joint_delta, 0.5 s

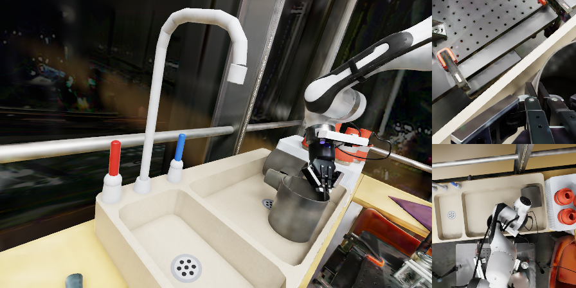R joints -6 28 -11 -112 16 101 10, 437 -74 147, -52 36 -78, 58 81 -1, 7. Camera 313 576 428, 64 -69 -34, -66 -72 23

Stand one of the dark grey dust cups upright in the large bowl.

R499505500509500500489493
